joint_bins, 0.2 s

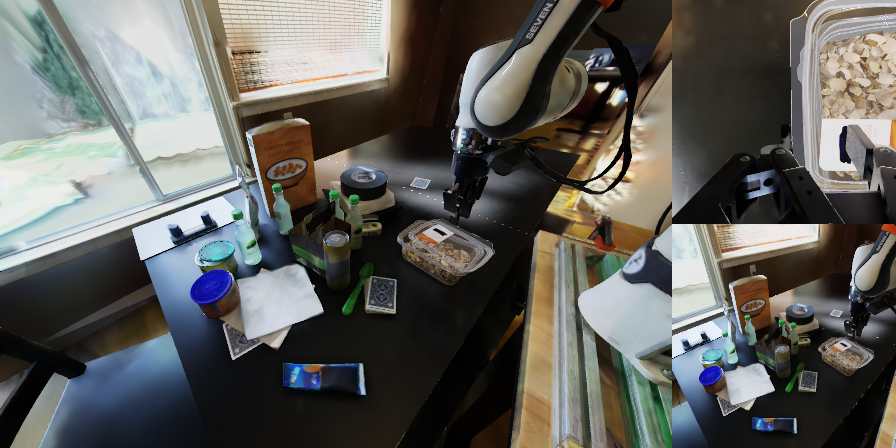R joints -13 1 -11 -164 -1 159 -3, 298 -130 119, -10 4 -99, 32 95 0, 45. Camera 253 430 467, 49 -63 -60, -80 -59 -4

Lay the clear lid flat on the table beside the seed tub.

128 129 127 127 128 131 125 133
